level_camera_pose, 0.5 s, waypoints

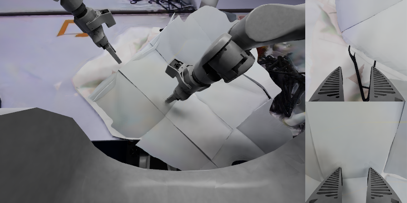R 94 491 326, -18 93 33, 65 -15 75, 76. L -201 453 555, 27 95 15, 47 0 -88, 83. Base. Head 0 59. Camera 653, 0 86 51, 100 1 0
R524623331482593533565485575076 L450613389527595515547500412083 B500500500 E500500

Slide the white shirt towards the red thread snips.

R526622332483593533567487573071 L450614389528595516549500413084
